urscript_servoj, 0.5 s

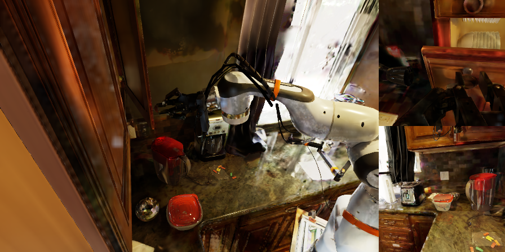R joints -1 -1 8 -96 77 152 7, 738 132 586, 81 56 -19, 15 12 98, 24. Camera 303 596 922, 45 -70 -56, -84 -54 0
servoj([-0.0235, -0.0229, 0.1403, -1.6743, 1.3360, 2.6467, 0.1258])
rq_move(181)

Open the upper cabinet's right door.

servoj([-0.1153, -0.0804, 0.0409, -1.7392, 1.3841, 2.5322, 0.0633])
rq_move(253)
